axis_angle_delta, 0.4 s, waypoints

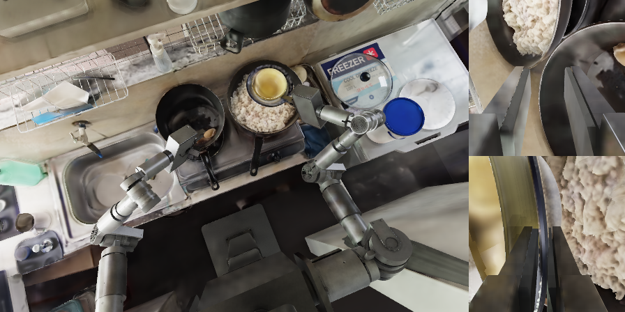R 581 -361 483, 72 36 -60, -53 -28 -80, 4. L 556 -22 506, 38 -72 -58, -27 52 -81, 17. Camera 276 -40 1353, 19 -7 -98, -36 -93 0

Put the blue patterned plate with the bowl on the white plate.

right position: -1.0 -10.6 1.8; rotation: 0.05 -0.03 -1.00 11.0; gripper: 0.0
left position: -0.9 2.8 0.0; rotation: 0.72 0.34 0.60 0.8; gripper: 1.6
